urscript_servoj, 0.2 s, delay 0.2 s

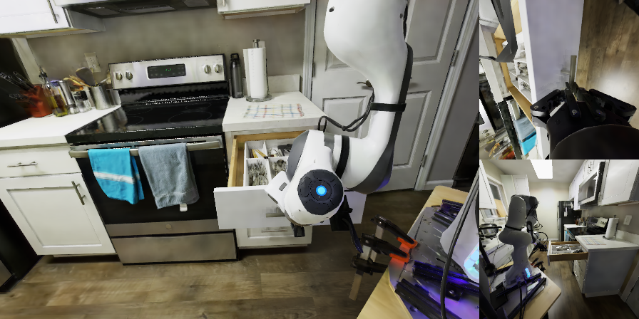R joints 25 21 15 -146 -86 131 72, 378 155 -139, 49 -49 -72, -53 49 -69, 13. Camera 59 607 321, 69 -58 -44, -67 -74 -7
servoj([0.4349, 0.3667, 0.2565, -2.5564, -1.4952, 2.2886, 1.2612])
rq_move(217)

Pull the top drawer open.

servoj([0.4709, 0.3576, 0.2859, -2.5655, -1.4762, 2.2552, 1.3038])
rq_move(255)
